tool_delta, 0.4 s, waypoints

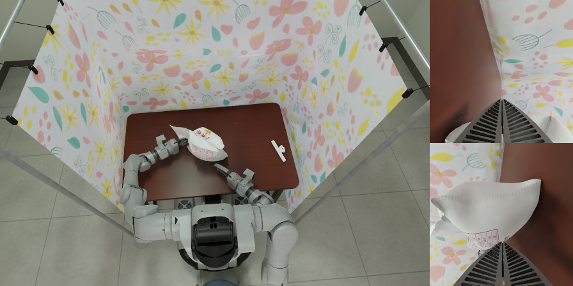R -11 1310 599, -69 21 69, 15 98 -14, 0. L -152 1325 806, 81 10 57, 9 -99 5, 0. Camera 1386, -1 87 49, 100 2 0

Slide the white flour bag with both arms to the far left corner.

R505495520500500500500 L478502498500500500500
